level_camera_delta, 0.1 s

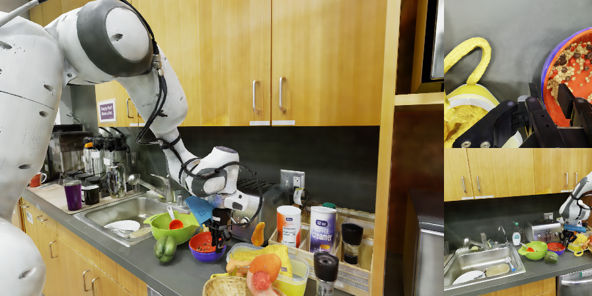R -26 414 727, -10 98 18, -44 -21 87, 28. Camera 482, 0 11 99, 100 2 0

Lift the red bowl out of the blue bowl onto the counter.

R501507502501499499499
